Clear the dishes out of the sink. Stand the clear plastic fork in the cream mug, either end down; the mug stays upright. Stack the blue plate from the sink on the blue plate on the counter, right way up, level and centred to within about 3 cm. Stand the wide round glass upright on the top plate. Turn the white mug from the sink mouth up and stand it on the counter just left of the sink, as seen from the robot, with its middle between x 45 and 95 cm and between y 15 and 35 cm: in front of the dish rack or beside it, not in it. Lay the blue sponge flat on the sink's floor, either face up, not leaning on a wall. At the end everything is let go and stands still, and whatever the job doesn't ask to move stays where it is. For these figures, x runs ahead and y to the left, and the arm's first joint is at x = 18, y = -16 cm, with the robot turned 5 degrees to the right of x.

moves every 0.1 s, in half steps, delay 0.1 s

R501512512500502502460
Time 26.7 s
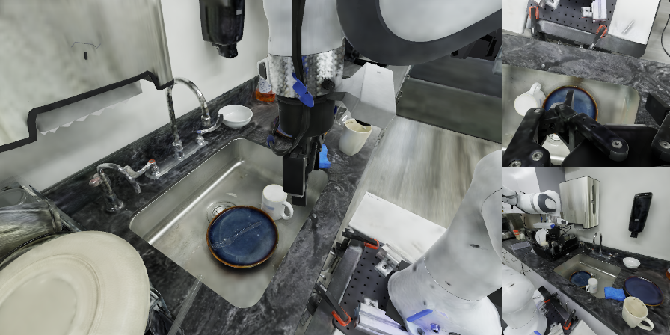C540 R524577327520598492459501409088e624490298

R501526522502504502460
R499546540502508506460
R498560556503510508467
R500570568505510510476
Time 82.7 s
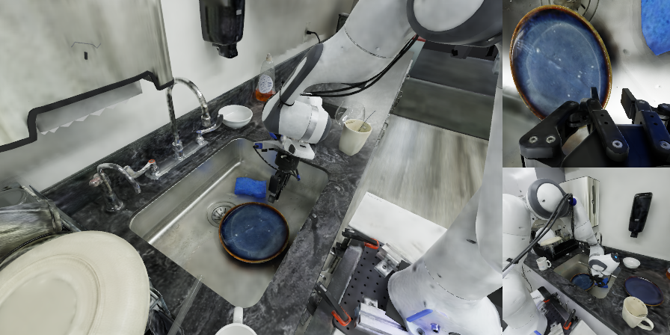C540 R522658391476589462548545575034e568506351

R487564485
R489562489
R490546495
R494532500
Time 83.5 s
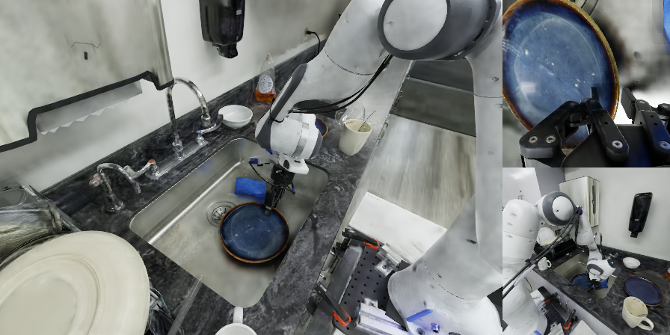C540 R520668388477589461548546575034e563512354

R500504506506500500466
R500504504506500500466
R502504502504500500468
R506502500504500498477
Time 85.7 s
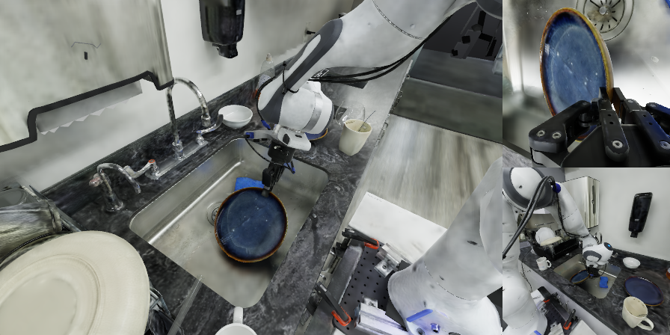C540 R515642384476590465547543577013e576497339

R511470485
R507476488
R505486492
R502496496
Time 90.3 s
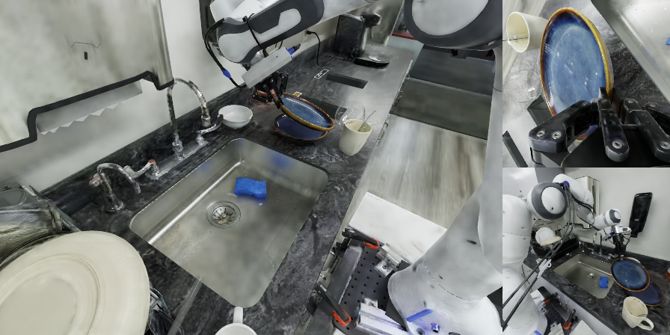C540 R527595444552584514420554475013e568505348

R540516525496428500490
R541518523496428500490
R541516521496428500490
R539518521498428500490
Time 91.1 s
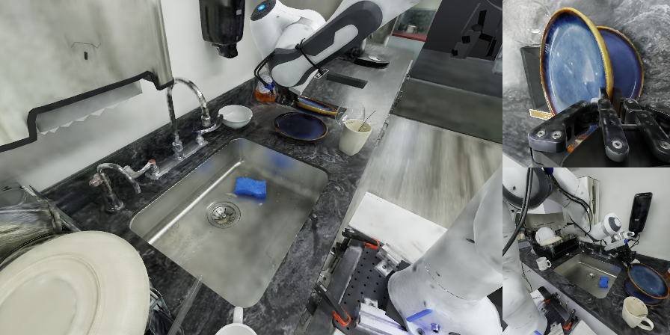C540 R542599454539583539446555436013e581496341

R496564502500466502490
R484570497500474502490
R476572496500480502490
R470568494500486504490
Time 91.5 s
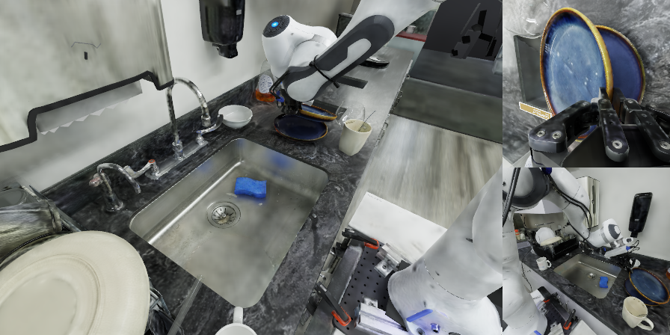C540 R545608452536584541453555431013e583495341

R466566494502488504490
R464562494502490504490
R462562492502490504490
R464568492500490506490
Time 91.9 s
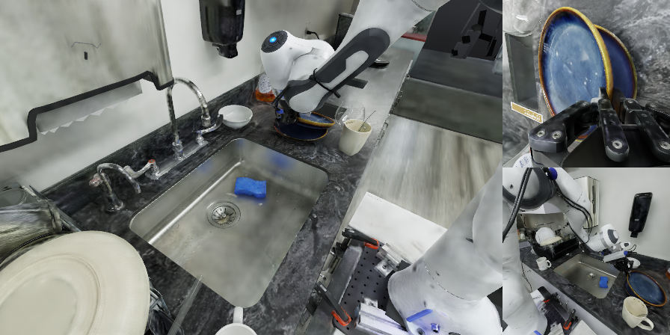C540 R544614451537583543454556431013e581497343

R466570492498490506490
R470570492498492506490
R472558494498492506490
R474554496498492506490
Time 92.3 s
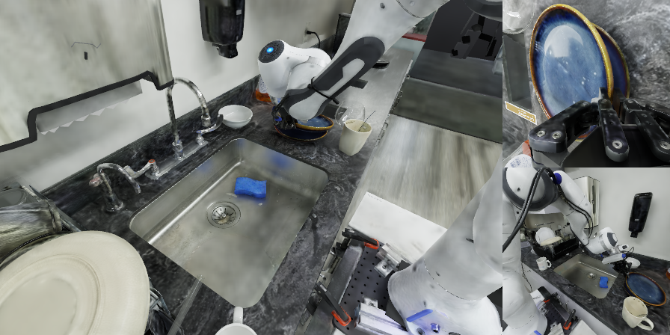C540 R542619450536583543454556431012e579498345

R478548499498492506490
R478548499500492506490
R480546501500492506490
R480546501498492504490
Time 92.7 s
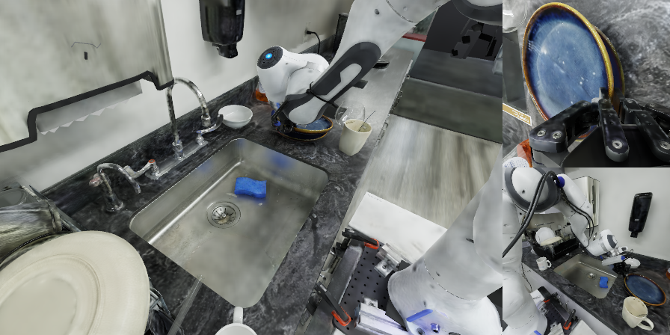C540 R542622450536583543454556431012e578499346

R482546501498492504490
R482540501498492504490
R482536503498492506490
R480532503500494506490
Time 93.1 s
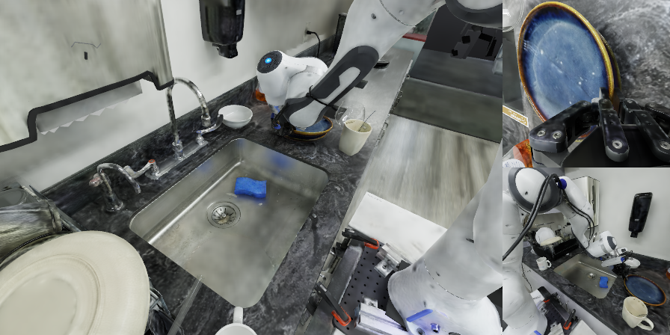C540 R542624450536583543454556431011e577500347

R480528503500494506490
R480528501500492506490
R482528501498492504490
R484526501498494504490
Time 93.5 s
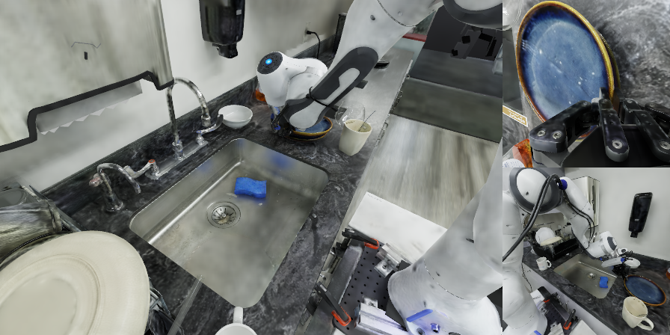C540 R541625450534583543454555430011e577500347

R488518501
R490510501
R492506501
R492506499
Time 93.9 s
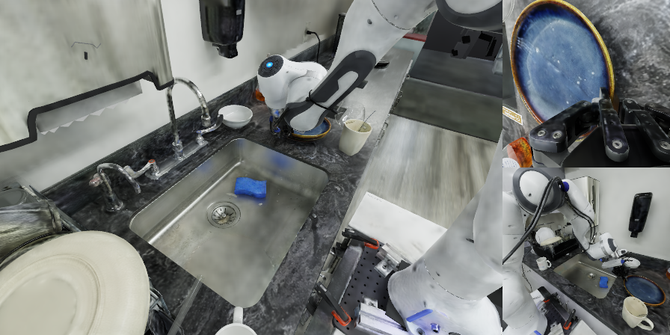C540 R540627450533584544454555430011e576501348

R494506500
R494506500
R494504500
R494504498
R494504498
R496504498
R496504498
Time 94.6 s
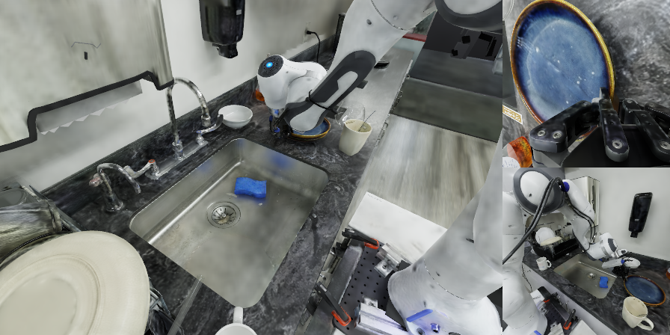C540 R540627451533584544455555430011e576501348

R496504496
R496504496498498500517
R496504496498498500517
R493492489498498500517
R493474484500500498509
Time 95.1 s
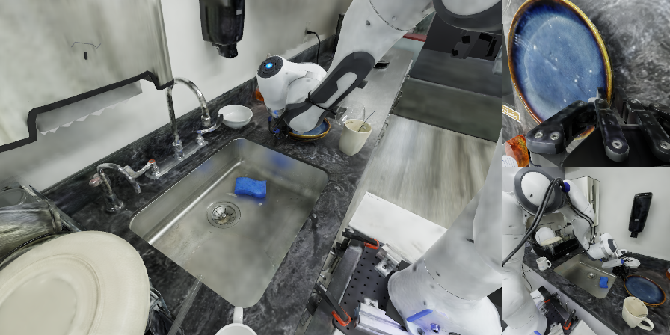C540 R539628450532584544455554429027e575501348

R493450480500502498500
R494432474498504500500
R509422479494510502500
R529418486490516503500
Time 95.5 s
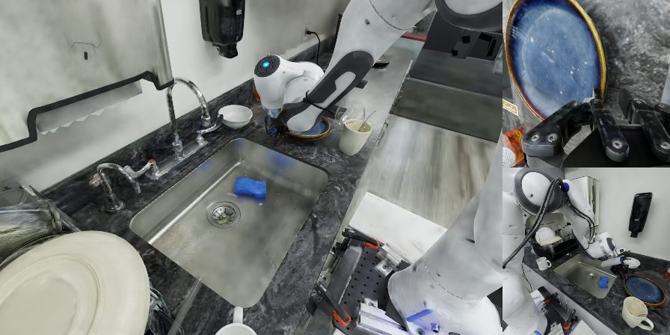C540 R535625449530585544455553428028e576500347

R558424506484522507500
R579436521479528511500
R594446534475530514517
R598452541473532516517
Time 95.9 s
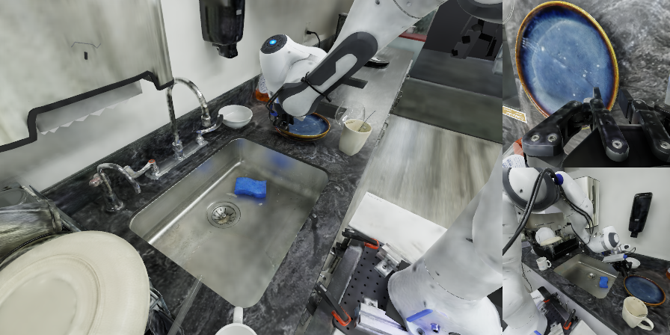C540 R541618452528589534445545430030e580498346

R595456542473532518515
R590456540473532520507
R586460538475532520500
R584464538474532522500
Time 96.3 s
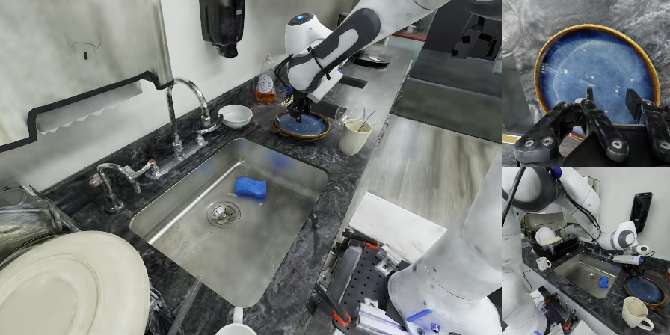C540 R555613460522595521430530435045e585499350

R584466536474530522500
R582464533474530524500
R582464531476530526500
R580462531476530528500
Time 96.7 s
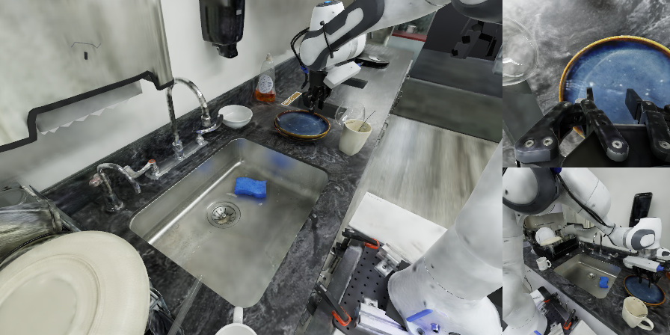C540 R568609467513599509418516445045e589500354

R578462531478530529500
R576460533478530531500
R574462535480530531500
R572464535482528533500
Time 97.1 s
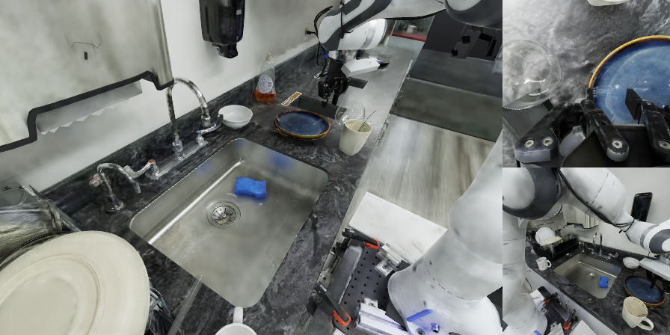C540 R581606474500600500409500458045e593503360

R572468539484528535500
R568472539486526535500
R546476527488518525500
R536476524488516523500
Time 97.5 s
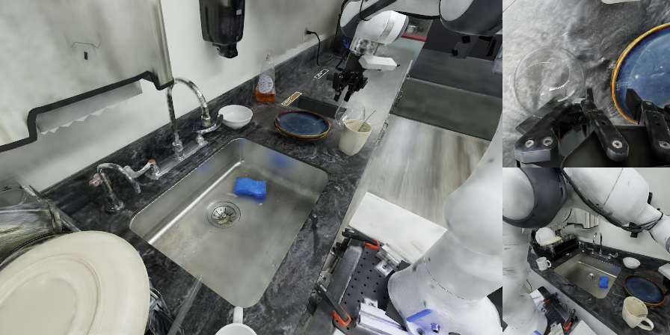C540 R593604480485599497405485472045e598507366

R527476520490514523500
R523474520490514523500
R523474514491512519500
R521474511493510518500
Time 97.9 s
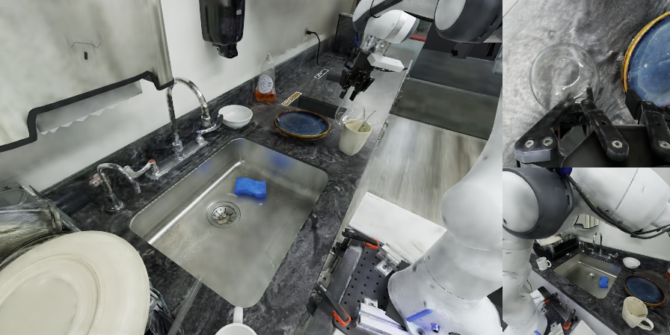C540 R599604484477597497405477480045e602510370

R514474507493506518500
R510474505495506516500
R508472503495504516500
R506472500495504514500
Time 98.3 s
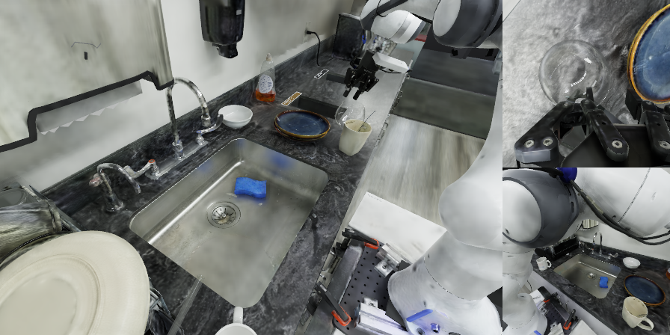C540 R602604487473596497405473484045e604513373

R506472500495504514500
R506472498495504514500
R502472496493502514500
R497474492493500512500
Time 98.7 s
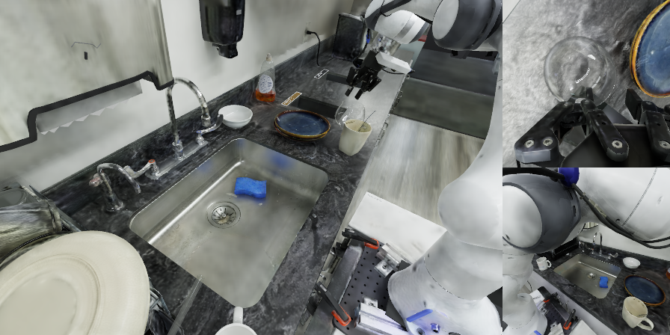C540 R604604488470595498405470487045e606514374

R493474491495500510500
R491474491495498508500
R489472489495498508500
R489472489495498508500
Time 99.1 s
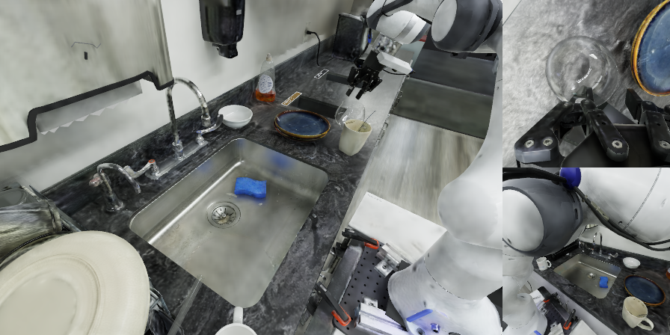C540 R604604489469595497406469487045e606515374

R493476489497500508500
R497484492
R499492492
R499494492
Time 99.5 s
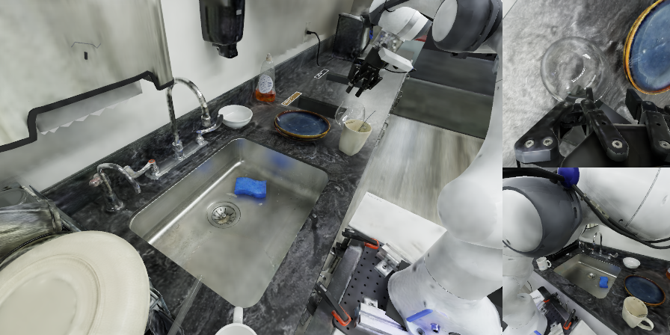C540 R604601488466594496407466488045e607515374

R498496494
R498496494
R498496494
R498498494
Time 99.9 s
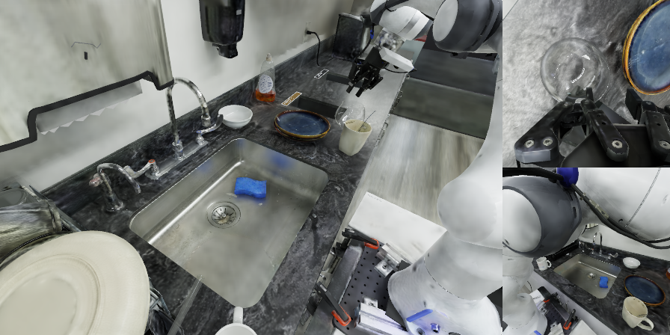C540 R604601488466594496407466488045e607515374

R498500494
R498502494
R498504494
R500502496
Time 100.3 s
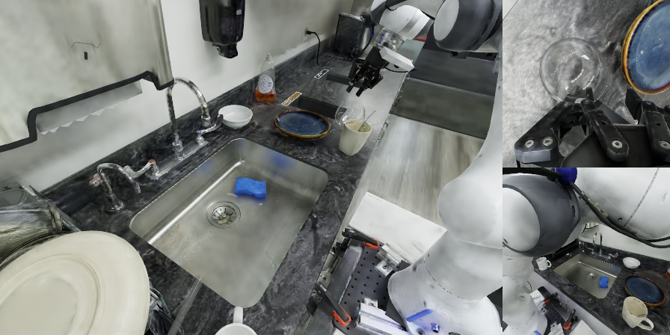C540 R603600487466594496407465488045e607515374

hold
hold
hold
hold
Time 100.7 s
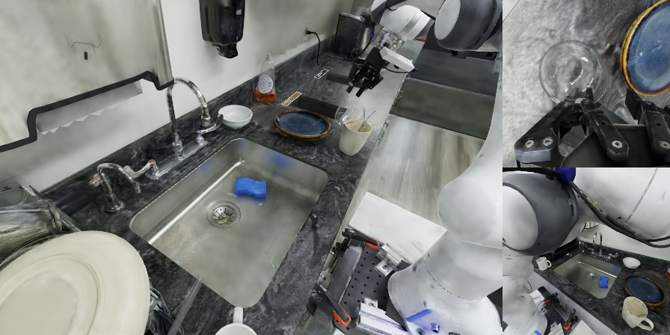C540 R603600487465594495407465488045e607514374

R500502504
R500502504
R494516502
R490530501
R482550499
R474564498
R470572500
R470574502
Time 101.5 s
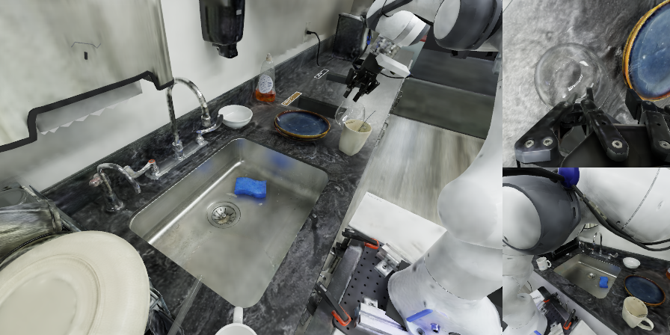C540 R600608485466594495407465488045e606514374

R476566504
R482556507
R489540509
R493528512
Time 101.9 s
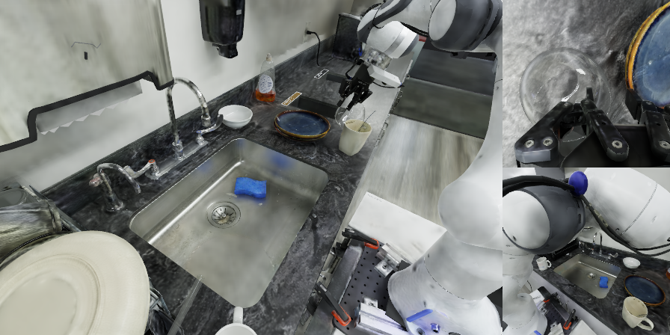C540 R597615484466594494407465488045e604515374

R497518514
R499514516
R499512516502500500460
R499512516502500500460
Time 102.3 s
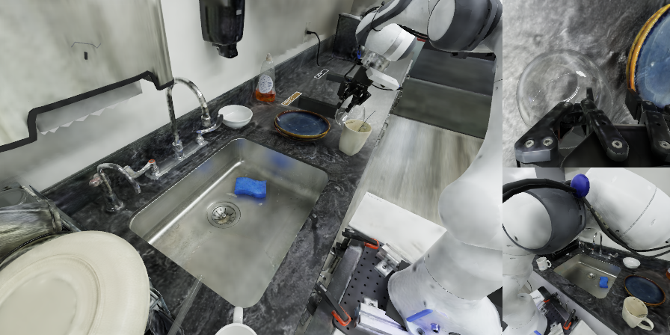C540 R596616484466594495407465488043e604515374

R499512516502500500460
R499512516502500500466
R499512516502500498475
R499508514500500498484
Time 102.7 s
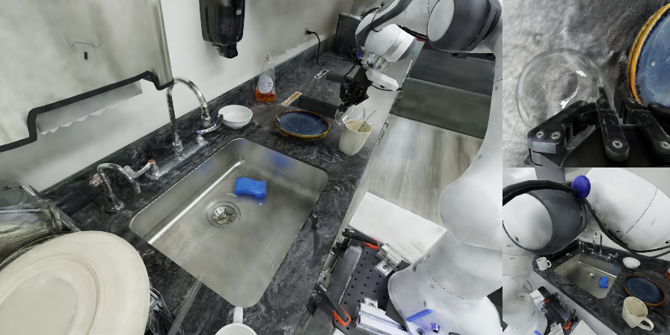C540 R596617484466594495407465487008e604515375

R499490512500500498493
R501476508500500498493
R496454504500506500493
R488432501498510500493
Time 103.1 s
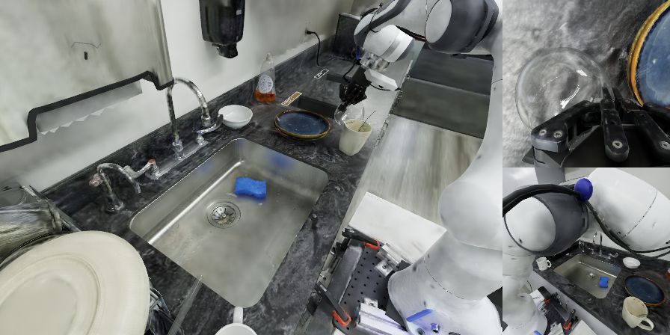C540 R596617486466594496407466487007e603516375

R466414492498524500493
R447400480496534500493
R430404471496542500493
R422414463496546500493
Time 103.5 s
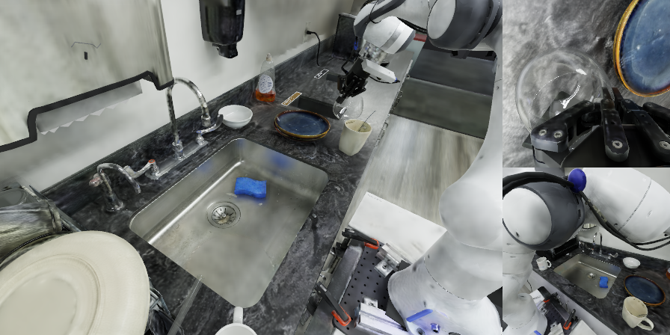C540 R589606488465594501406465497007e601512372

R422434461496552500493
R423450459496554500493
R422464461496558500493
R420474461498560500493
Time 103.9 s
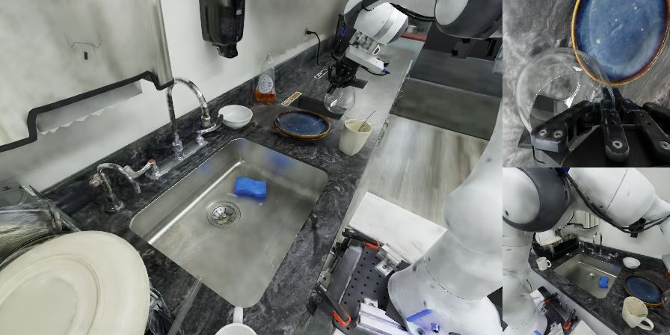C540 R576599486467594508408466520007e596506365

R420480461498562500493
R422482461498564500493
R424484461496564500493
R428486463496562498493
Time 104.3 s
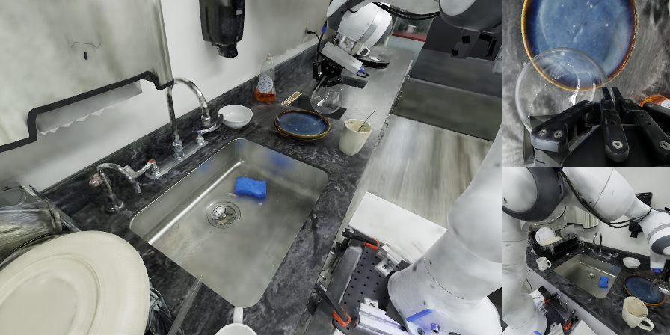C540 R561598485469593518419464546007e591503359

R436496470496560498493
R439504476498558498493
R457520481498548496493
R473530484498538496493
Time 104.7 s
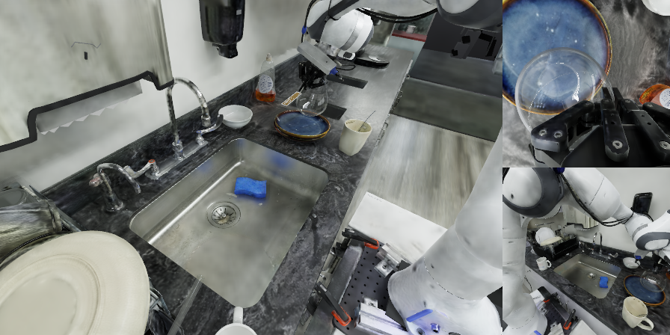C540 R548600483474593525434464567007e587502356

R491528489498528496493
R504530494498518496493
R512528497500512496493
R514524497500508496493
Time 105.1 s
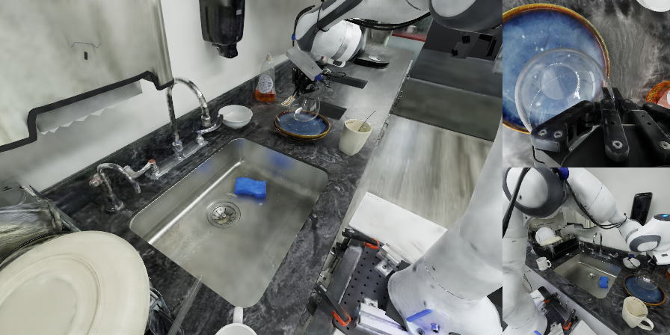C540 R545605482477594526441465573007e584503356

R512520497500506496493
R508514495498506498493
R506512494498506498493
R504512494
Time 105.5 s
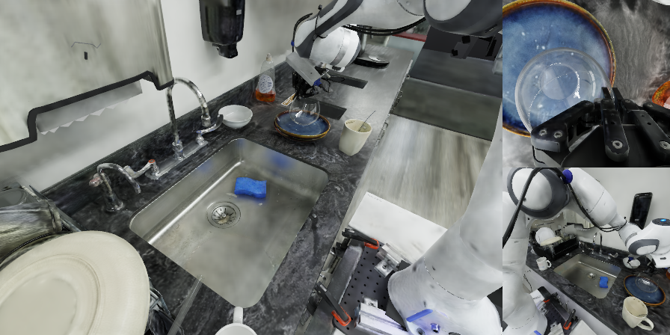C540 R546608482478594527441466573007e583504358

R504514494
R504512494
R502508494
R500502494
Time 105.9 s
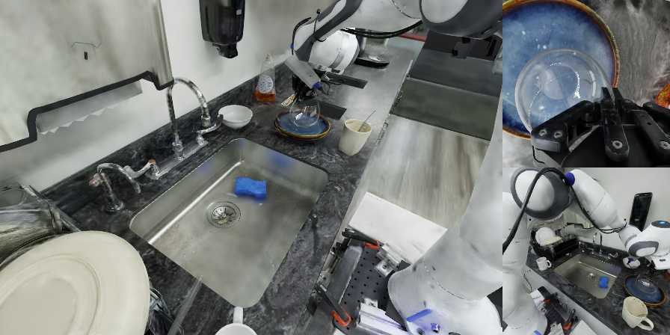C540 R547610482479594527441466573007e583504358

R501498492
R501498492
R501498492
R501498492
R501498492
